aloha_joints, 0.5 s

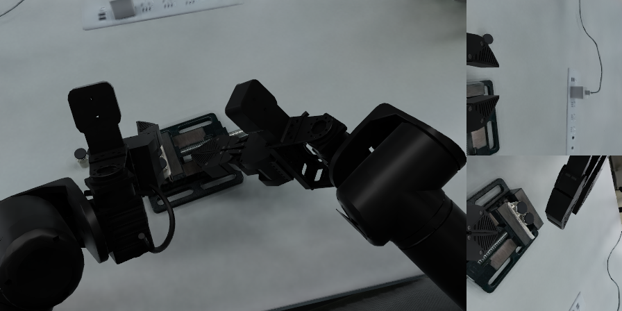R joints -24 -22 29 -104 -9 56 35, 541 -16 45, 42 61 -67, 83 -56 0, 0. L joints -30 21 -31 -106 78 51 71, 572 90 101, 72 4 -70, 5 -100 0, 39. Camera 155 24 780, 46 -10 -88, -22 -98 0
[-0.515, 0.363, -0.535, -1.858, 1.354, 0.890, 1.242, 0.36, -0.422, -0.382, 0.514, -1.811, -0.149, 0.974, 0.619, 0.00]

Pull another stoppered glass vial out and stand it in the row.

[-0.515, 0.308, -0.573, -1.852, 1.327, 0.872, 1.282, 0.36, -0.422, -0.382, 0.514, -1.811, -0.149, 0.974, 0.619, 0.00]
